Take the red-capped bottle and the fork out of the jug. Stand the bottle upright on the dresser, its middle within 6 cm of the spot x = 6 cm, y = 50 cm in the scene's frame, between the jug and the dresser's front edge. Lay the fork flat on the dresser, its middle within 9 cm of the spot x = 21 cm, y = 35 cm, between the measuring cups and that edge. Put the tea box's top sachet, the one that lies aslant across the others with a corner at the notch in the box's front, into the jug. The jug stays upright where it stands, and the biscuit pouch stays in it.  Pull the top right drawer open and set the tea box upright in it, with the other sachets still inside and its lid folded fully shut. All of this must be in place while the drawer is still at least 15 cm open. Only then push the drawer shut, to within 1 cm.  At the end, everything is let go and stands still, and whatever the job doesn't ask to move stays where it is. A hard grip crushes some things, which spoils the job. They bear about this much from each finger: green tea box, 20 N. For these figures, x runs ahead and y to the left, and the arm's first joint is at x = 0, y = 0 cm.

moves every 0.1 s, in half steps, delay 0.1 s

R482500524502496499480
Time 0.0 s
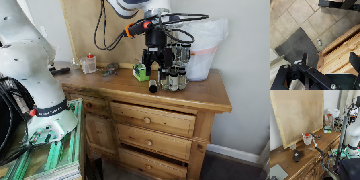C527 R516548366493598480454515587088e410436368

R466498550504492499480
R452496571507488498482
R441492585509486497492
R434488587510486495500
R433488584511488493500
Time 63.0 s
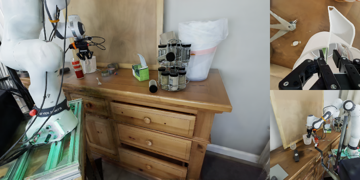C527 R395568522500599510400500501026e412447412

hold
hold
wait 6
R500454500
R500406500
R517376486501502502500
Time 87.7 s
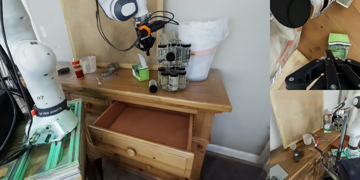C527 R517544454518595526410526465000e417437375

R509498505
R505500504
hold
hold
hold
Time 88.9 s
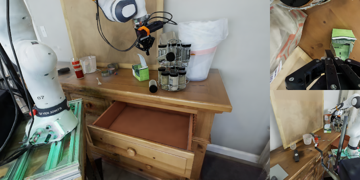C527 R517545461519595526411528465000e419437379

R467536563
R454536543
R443534523
R443536502
R443540487
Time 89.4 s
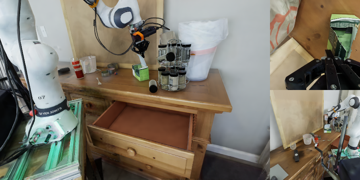C527 R509552473519595526411527464000e421438384

R452544479
R461546478
R467546478
R472548481
R479536485
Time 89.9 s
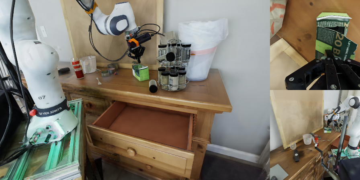C527 R503560472519595525411528464000e420438385

R484524489
R496486480488504507500
R503462468475506513500
R516456455465506519540
R529454450465506519540
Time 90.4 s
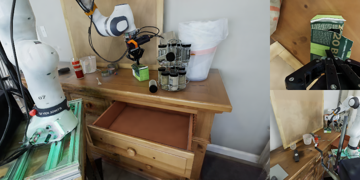C527 R501561470517597519410523463001e421439386

R537462453468506516540
R535476458473504513540
R531488466476504510540
R527496473481502509540
R526498475483502509540
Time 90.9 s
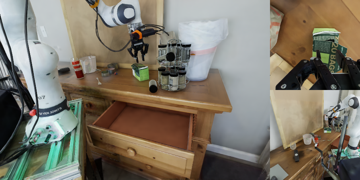C527 R505556463509600503408509463042e422439386

R524496476483502509540
R524492476483502507532
R524492476483500507524
R518492480488500507515
R515492484490500505507
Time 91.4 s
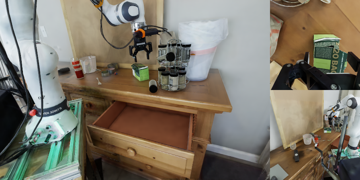C527 R508556461505600496407503464081e425440389

R512492487493500504500
R508492488
R508492488
R506492487
R505494489
